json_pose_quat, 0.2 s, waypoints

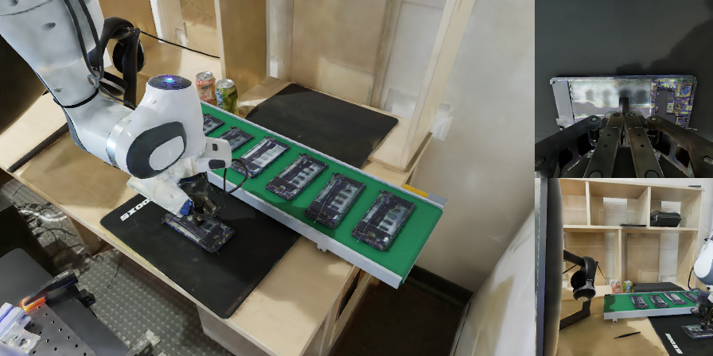R 451 -12 22, 0 1 -100, -1 -100 -1, 0. Camera 102 -468 646, 60 44 -67, 59 -81 -1
{"arm": {"position": [0.451, -0.012, 0.022], "rotation": [0.003, -1.000, 0.007, 0.000], "gripper": 0.000}}

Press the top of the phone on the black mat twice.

{"arm": {"position": [0.451, -0.012, 0.036], "rotation": [0.003, -1.000, 0.006, 0.000]}}
